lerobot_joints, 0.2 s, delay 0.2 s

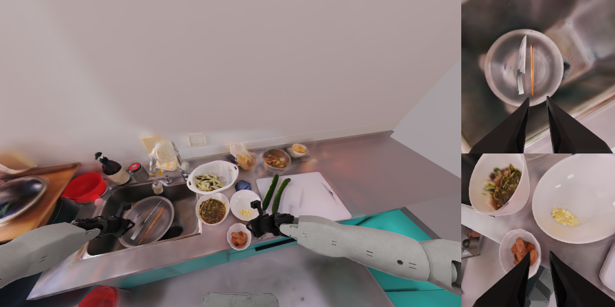R joints -40 -52 84 115 -93 -25 -30, 402 -31 284, 28 51 -82, 48 -81 -34, 33. L joints 22 87 -69 -92 74 17 7, 413 574 245, 41 -13 -91, -30 -95 0, 29. Torso joints -205. Base. Camera 153 61 998, 72 1 -69, 1 -100 0
{"right_j1.pos": -39.9, "right_j2.pos": -51.9, "right_j3.pos": 84.4, "right_j4.pos": 115.1, "right_j5.pos": -93.2, "right_j6.pos": -25.4, "right_j7.pos": -29.8, "right_grip.pos": 36, "left_j1.pos": 21.6, "left_j2.pos": 87.1, "left_j3.pos": -68.9, "left_j4.pos": -92.3, "left_j5.pos": 74.0, "left_j6.pos": 17.3, "left_j7.pos": 7.1, "left_grip.pos": 32, "t1.pos": -205.0, "forward.pos": 0.0, "left.pos": 0.0, "turn_left.pos": 0.0}

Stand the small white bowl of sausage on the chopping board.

{"right_j1.pos": -39.2, "right_j2.pos": -51.9, "right_j3.pos": 84.5, "right_j4.pos": 114.6, "right_j5.pos": -92.5, "right_j6.pos": -24.4, "right_j7.pos": -29.4, "right_grip.pos": 36, "left_j1.pos": 21.6, "left_j2.pos": 87.1, "left_j3.pos": -68.9, "left_j4.pos": -92.3, "left_j5.pos": 74.0, "left_j6.pos": 17.3, "left_j7.pos": 7.1, "left_grip.pos": 33, "t1.pos": -205.0, "forward.pos": 0.0, "left.pos": 0.0, "turn_left.pos": 0.0}
